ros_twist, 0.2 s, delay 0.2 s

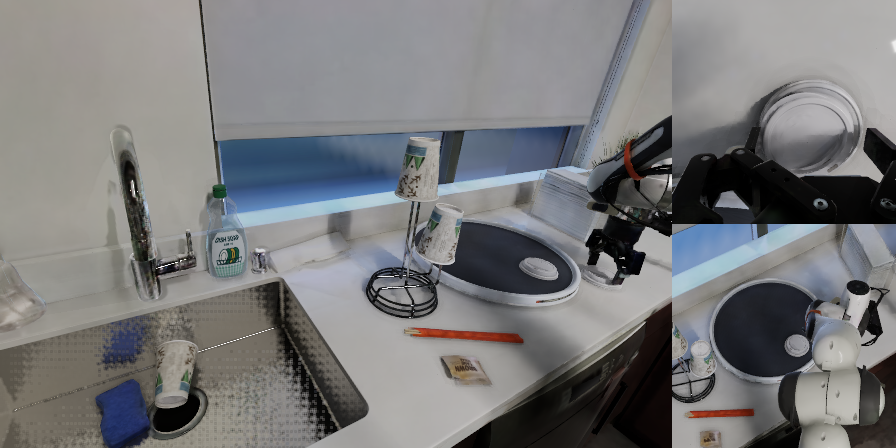R 538 -402 17, -1 0 -100, -92 38 1, 85. Camera 131 559 469, 83 -36 -42, -37 -93 5

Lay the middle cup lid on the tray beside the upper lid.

twist: {linear: {x: -0.001, y: 0.000, z: 0.002}, angular: {x: 0.00, y: 0.00, z: 0.00}}
gripper: {position: 0.082}
